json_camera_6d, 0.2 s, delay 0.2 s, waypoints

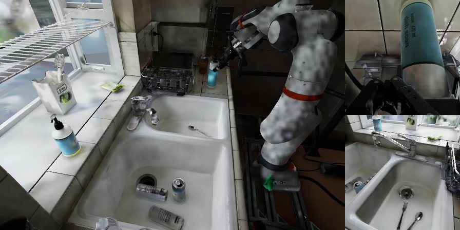R 273 -305 1189, -63 52 58, -19 62 -76, 60. Camera 666, 0 -77 -64
{"arm": {"position": [0.273, -0.305, 1.189], "rotation": [0.750, 0.590, 0.298, -0.186, 0.621, -0.761], "gripper": 0.060}}

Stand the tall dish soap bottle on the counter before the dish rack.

{"arm": {"position": [0.274, -0.295, 1.195], "rotation": [0.751, 0.587, 0.303, -0.185, 0.627, -0.757], "gripper": 0.020}}
